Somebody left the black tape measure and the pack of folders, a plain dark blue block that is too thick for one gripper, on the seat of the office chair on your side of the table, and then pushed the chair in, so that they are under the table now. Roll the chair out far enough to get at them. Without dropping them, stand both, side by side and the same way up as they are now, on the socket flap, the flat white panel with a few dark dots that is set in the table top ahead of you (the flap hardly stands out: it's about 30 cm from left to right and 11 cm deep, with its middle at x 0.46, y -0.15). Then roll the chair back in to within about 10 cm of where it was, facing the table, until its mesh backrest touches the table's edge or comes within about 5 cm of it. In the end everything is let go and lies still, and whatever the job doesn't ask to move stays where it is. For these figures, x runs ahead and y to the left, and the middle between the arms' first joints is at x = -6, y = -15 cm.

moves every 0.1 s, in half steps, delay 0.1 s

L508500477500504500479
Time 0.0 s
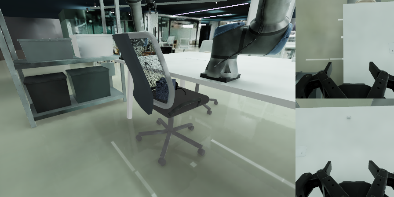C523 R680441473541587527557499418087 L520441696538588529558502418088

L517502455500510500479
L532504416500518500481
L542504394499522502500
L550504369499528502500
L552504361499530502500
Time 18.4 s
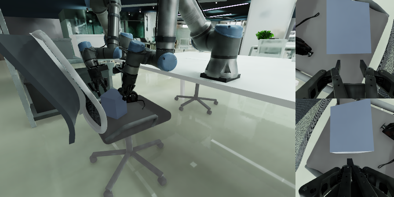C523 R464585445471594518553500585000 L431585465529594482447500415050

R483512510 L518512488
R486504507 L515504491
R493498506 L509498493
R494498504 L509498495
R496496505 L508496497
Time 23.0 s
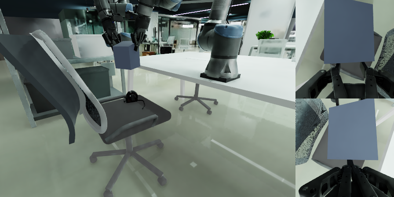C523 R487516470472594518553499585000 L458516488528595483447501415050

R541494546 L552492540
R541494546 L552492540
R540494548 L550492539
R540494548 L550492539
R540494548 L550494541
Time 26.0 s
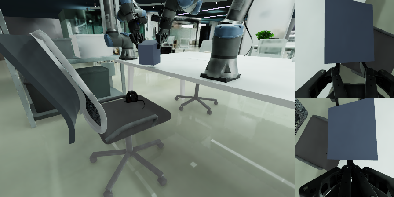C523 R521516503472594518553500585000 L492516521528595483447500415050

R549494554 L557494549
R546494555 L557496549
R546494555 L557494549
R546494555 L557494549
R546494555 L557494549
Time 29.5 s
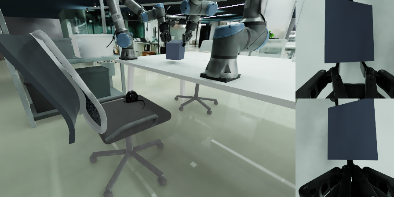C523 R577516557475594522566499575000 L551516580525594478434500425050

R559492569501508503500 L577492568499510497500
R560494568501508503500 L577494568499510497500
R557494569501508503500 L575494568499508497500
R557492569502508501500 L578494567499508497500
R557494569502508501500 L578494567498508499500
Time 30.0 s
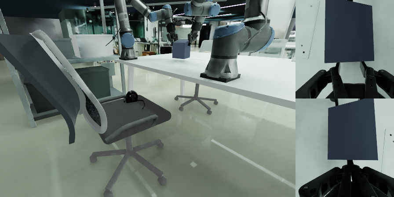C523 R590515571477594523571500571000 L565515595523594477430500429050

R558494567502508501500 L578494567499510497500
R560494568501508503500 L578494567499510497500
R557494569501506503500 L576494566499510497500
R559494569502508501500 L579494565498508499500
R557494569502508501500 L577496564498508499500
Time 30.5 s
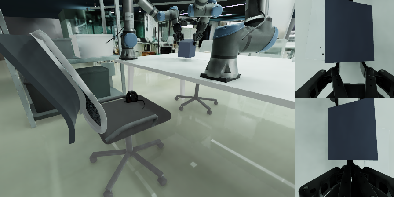C523 R605515585478594525575500566000 L582515611521594475425500434050

R557494569502508501500 L577494564499510497500
R557494569504506502500 L577496564499510497500
R554494567504506502500 L574494561497510497500
R553494564502508501500 L571496557496508498500
R541498555501506503500 L561500546498506499500
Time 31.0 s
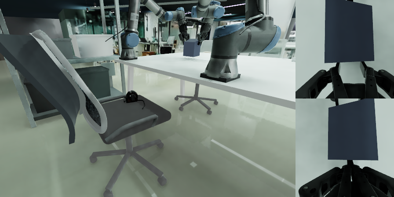C523 R620515601480594527580500560000 L600515628520594473420500440050

R535504546 L552506536498506499500
R522512534 L538514523
R516518529502500501500 L530522515
R506518516 L517520505
R500514511 L511514500
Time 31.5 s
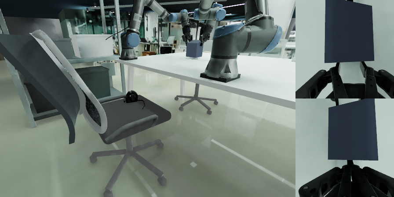C523 R626519606481594527581500558000 L606520634519594473419499441050

R496506505 L503508497
R497508503 L503508497
R497502503 L503502497
R497500503 L503500497
R495498502 L502498494
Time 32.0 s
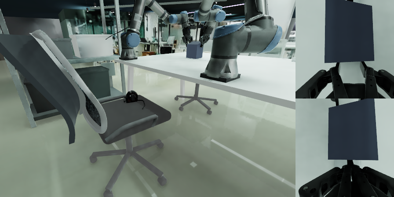C523 R626521606481594527581500559000 L606521634519594473419499441050

R495498502 L502498494
R495498502 L502498496
R495498502 L502498496
R497498503 L502498496
R497498503 L502498496
R497498503 L502498496
R497498503 L502498496
R497498503 L502498496
R497498503 L502498496
R497498503 L502498496
hold
R499500502 L501498498
R505500493 L497498507
R510500487 L492498514
R518492473 L483490525
R524482469 L476482531
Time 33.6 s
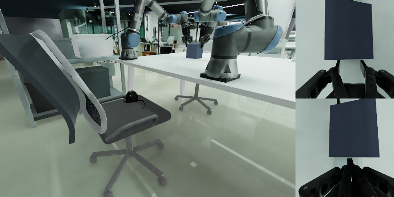C523 R628521604480594527581500559000 L605521636519594472419499442050

R517484477 L483484523
R508492491 L492494509
hold
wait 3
R486492483 L482486490
R470486468 L464474482
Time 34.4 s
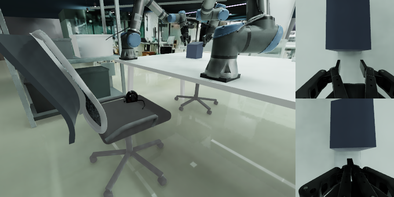C523 R630519601480594527581500559000 L602519638520594472419499442050

R445480441 L432454466
R433476427 L414442456
R417474414501496498500 L393432440
R414476412499494497500 L388432432
R407480412500490496540 L382438420501500498517
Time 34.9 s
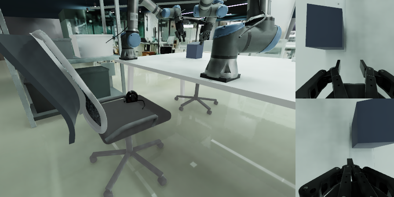C523 R612513582480594527579499561001 L579504626520594472419500442051

R407484412500488496540 L383444419502500496517
R402490414498484495540 L383454412502500496516
R401494416498482495540 L385458409
R400500419497476492540 L388466401
R399502421498474490535 L389470399501500498500
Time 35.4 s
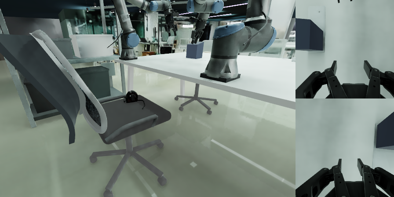C523 R589511563481596523569497572060 L553494604522594473419502442067

R396506422496472489522 L390474398502502496500
R396508422496472489509 L388476397
R396508422498470490500 L389476395502500496500
R396508422498470490500 L389476395
R396508422498470490500 L391476396502500496500
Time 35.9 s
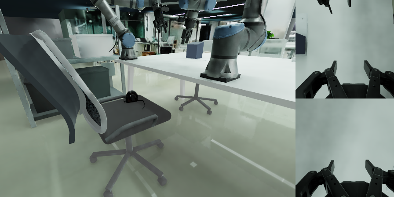C523 R565513545484597516550494586075 L528488580524593474419505442067

R396508422496472489500 L390476398
R396508422496470489500 L388476397502502496500
R396508422496470489500 L388474397
R398508423496470489500 L391474396
R398508423496470489500 L392474396502500496500
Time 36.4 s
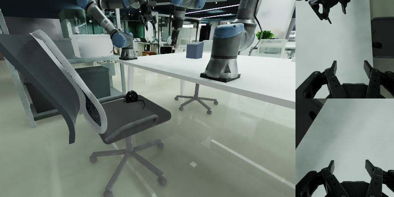C523 R544514529488599511530493595075 L504483559525593474418506443067

R398508423496470489500 L391476396
R396508424498470490500 L389476395
R396508424498472490500 L391474396501500498500
R396508424498472490500 L391474396502500496500
R396508424496470489500 L391474396
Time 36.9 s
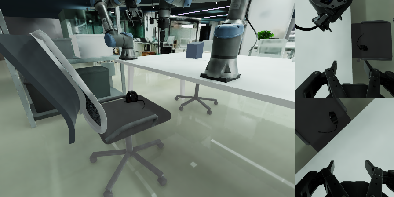C523 R520516511494600506507494600075 L479478535528593475418509443067

R396510424496470489500 L391476396502502496500
R397518427496472489500 L391478394
R395524430498472490500 L391480394502502496500
R397544442498474490500 L393484390
R398560454499476493500 L394488388
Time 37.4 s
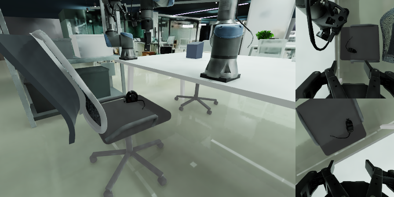C523 R496520495501600503483498599075 L454472511530592476418512444067

R409584474498482495500 L396492387501500498500
R417596486498484495500 L396494387
R433610504498488495500 L397498385502500496500
R442616512499492497500 L398500384
R457620525 L401504383
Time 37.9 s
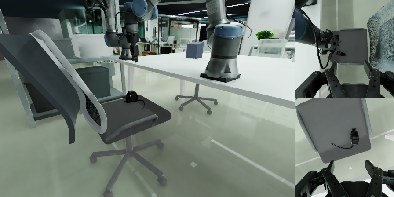C523 R477545493504600502472500596075 L428471482531592476418513444067

R462622532 L403508382
R470618535 L404512380
R471614536 L404514380
R477590527 L407518379
R482572522 L409522378
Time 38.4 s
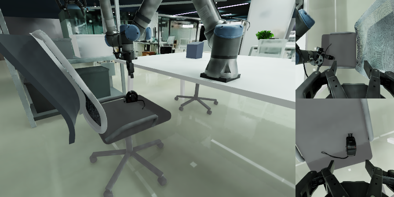C523 R470568500504600501472500596075 L408473457531592476418513444067

R491536511 L410524376
R498518506 L409524378
L414524386
L420522393
L438518416
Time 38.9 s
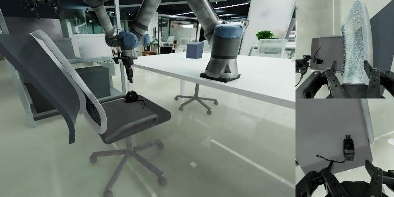C523 R469572501504600501472500596075 L388477430531592476418513444067

L452518435
L477512468
L490508487
hold
hold
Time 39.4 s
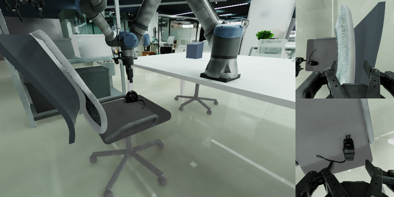C523 R469572501504600502472500596075 L382480422531592477418514444067

L501496498
L501496498
hold
L500504500
L500504500
